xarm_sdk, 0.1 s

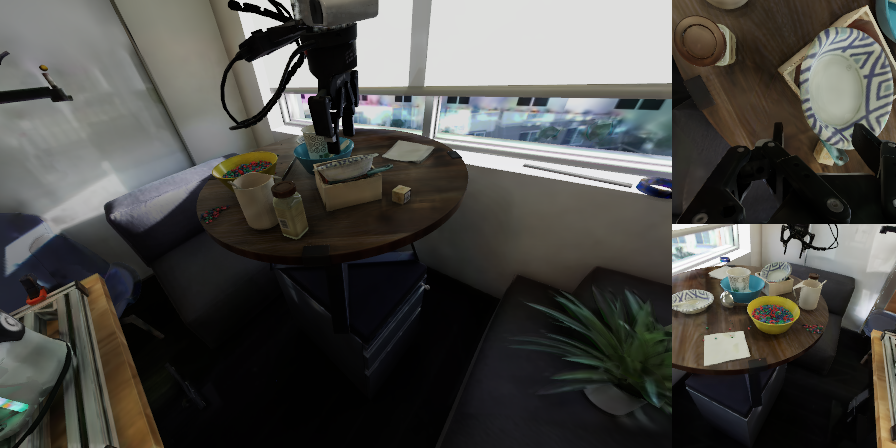R 596 -217 156, 10 9 -99, 94 31 13, 67. Camera 278 -525 301, 53 59 -60, 68 -72 -11
arm.set_servo_cartesian([596.2, -217.1, 156.0, 172.7, -3.1, 108.8])
arm.set_gripper_position(641)

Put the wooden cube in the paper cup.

arm.set_servo_cartesian([628.2, -247.5, 151.6, 173.3, -6.0, 102.1])
arm.set_gripper_position(600)
